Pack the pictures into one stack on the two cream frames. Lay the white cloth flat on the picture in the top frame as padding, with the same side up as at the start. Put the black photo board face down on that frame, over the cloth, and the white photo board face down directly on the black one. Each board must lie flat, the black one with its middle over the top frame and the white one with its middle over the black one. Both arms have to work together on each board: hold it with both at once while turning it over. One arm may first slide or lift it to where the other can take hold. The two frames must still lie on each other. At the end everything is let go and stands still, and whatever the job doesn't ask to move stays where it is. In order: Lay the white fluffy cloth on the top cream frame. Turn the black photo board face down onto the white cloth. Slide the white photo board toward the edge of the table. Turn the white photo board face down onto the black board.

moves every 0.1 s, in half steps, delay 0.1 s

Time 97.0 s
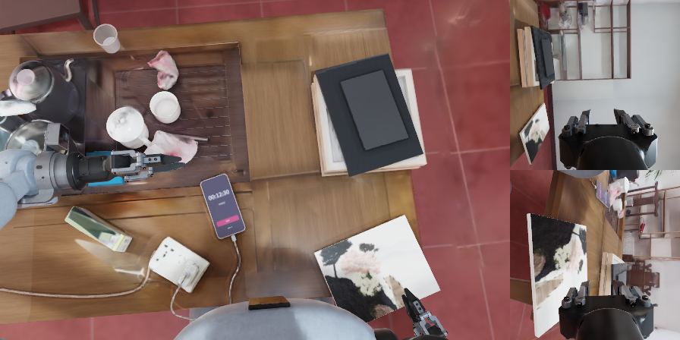C578 R585750237465543583482410539043e585643132 L469693297599498511498400499043e380629229

R498498504
hold
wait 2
R505502498e499506497
R517512490507500499500e499526493
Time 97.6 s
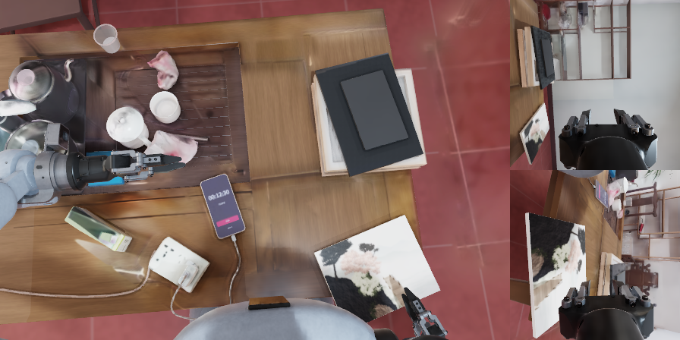C578 R585750238464542583483409538043e585645131 L469693297599498511498400499043e380629229

R535528480512502497500e497554488
R547548468516502498500e493582486
R551560459519502502500e492602488
R549572454518502504500e492616494
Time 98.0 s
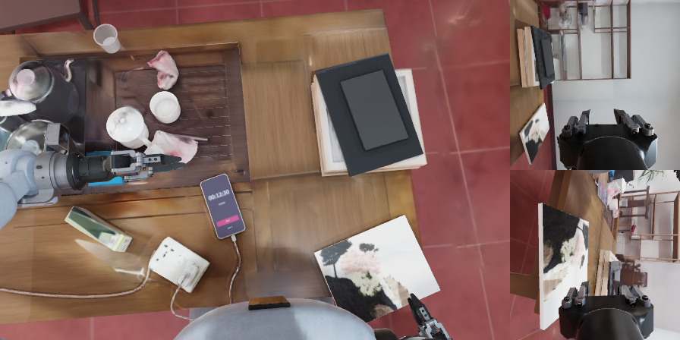C578 R592757233463531588482405526043e585659130 L469693297599498511498400499043e380629229

R536580453519502506500e488622501
R522580455519502511500e487626510
R510580458516502514500e487620519
R502572466513502515500e487606525
